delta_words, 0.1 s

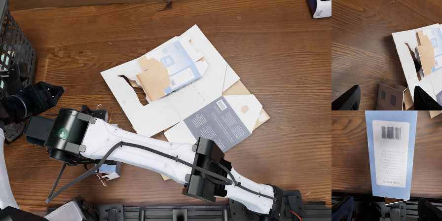R -222 695 128, -10 100 2, 100 10 0, 64. L -349 665 286, 31 74 60, 86 -49 16, 51. Camera 870, -7 94 33, 100 7 0

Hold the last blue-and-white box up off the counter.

R right 2 down 3 away 2 tipright 1 open 3 L right 0 close 1
